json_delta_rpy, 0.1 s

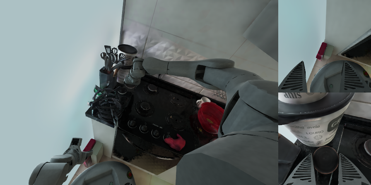R 663 -323 68, 51 -19 -84, -36 -93 0, 80. L 349 80 -183, 40 -14 -90, -34 -94 0, 119. Base. Head -26 48. Camera 59 -1 662, 59 -42 -69, -38 -90 22

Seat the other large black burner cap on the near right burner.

{"right": {"position": {"x": 0.3, "y": -0.2, "z": 3.0}, "rotation": {"roll": 0.1, "pitch": -0.1, "yaw": -0.2}, "grip": 0.48}}
